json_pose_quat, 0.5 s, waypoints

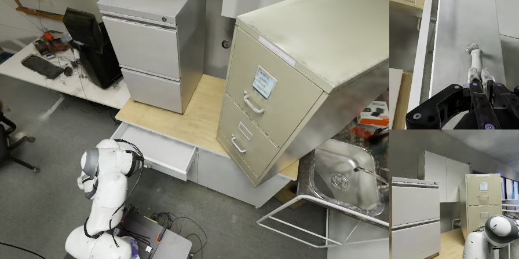R 434 192 -86, 76 -61 -22, -30 -2 -95, 12. Camera 109 -350 1113, 51 24 -83, 42 -91 0
{"arm": {"position": [0.434, 0.192, -0.086], "rotation": [0.209, -0.407, 0.668, -0.587], "gripper": 0.012}}

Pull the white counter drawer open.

{"arm": {"position": [0.395, 0.193, -0.086], "rotation": [0.205, -0.417, 0.671, -0.578], "gripper": 0.000}}
